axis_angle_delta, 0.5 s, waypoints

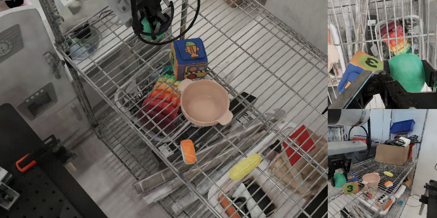R 690 199 134, 0 0 -100, 8 100 0, 50. Camera 342 -249 852, 29 33 -90, 75 -66 0

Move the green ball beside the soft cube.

position: 0.9 3.3 -6.8; rotation: 0.13 0.27 0.95 1.2; gripper: 1.1
